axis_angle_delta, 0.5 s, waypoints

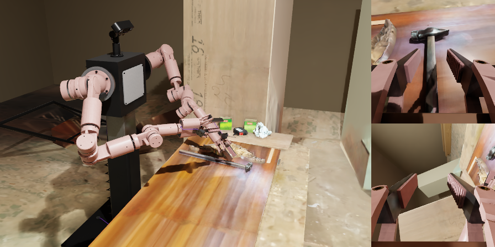R 544 -171 316, 72 69 -6, -30 23 -93, 49. L 572 2 92, 67 -8 -74, -13 -99 0, 43. Camera 930 -1680 888, -32 88 -34, 94 34 0

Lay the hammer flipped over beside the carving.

right position: 0.0 0.0 0.0; gripper: 5.0
left position: -0.4 0.6 1.1; rotation: -0.04 0.58 0.81 1.2; gripper: 4.5
